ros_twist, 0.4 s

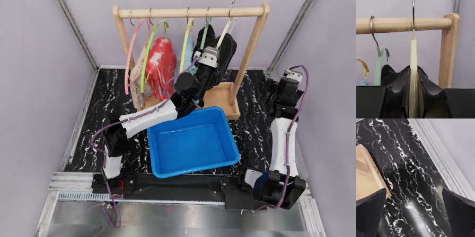R 323 -418 271, 77 -39 -50, -46 -89 0, 88. L 370 -132 499, 80 -37 48, -41 -91 -2, 11. Camera -194 -18 972, 50 3 -87, 3 -100 -1

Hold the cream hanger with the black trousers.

right_twist: {linear: {x: 0.000, y: 0.000, z: 0.000}, angular: {x: 0.00, y: 0.00, z: 0.00}}
right_gripper: {position: 0.088}
left_twist: {linear: {x: -0.181, y: 0.064, z: -0.006}, angular: {x: 0.09, y: 0.08, z: -0.02}}
left_gripper: {position: 0.000}
